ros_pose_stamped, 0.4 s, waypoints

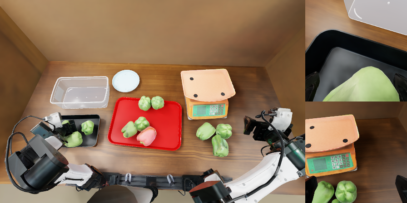R 229 -430 282, 84 -7 -54, -8 -100 0, 95. L 268 493 46, 68 29 -67, 40 -92 0, 93. Camera -4 -12 845, 48 2 -88, 3 -100 0
right_pose: {position: {x: 0.2293, y: -0.4296, z: 0.2821}, orientation: {x: 0.876, y: -0.037, z: 0.481, w: 0.018}}
right_gripper: {position: 0.0953}
left_pose: {position: {x: 0.2680, y: 0.4933, z: 0.0462}, orientation: {x: -0.895, y: -0.186, z: -0.396, w: 0.081}}
left_gripper: {position: 0.0930}

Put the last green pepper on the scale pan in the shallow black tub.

right_pose: {position: {x: 0.2289, y: -0.4049, z: 0.2799}, orientation: {x: 0.884, y: -0.005, z: 0.467, w: 0.004}}
right_gripper: {position: 0.0960}
left_pose: {position: {x: 0.2676, y: 0.4831, z: 0.0731}, orientation: {x: -0.885, y: -0.172, z: -0.425, w: 0.082}}
left_gripper: {position: 0.0943}
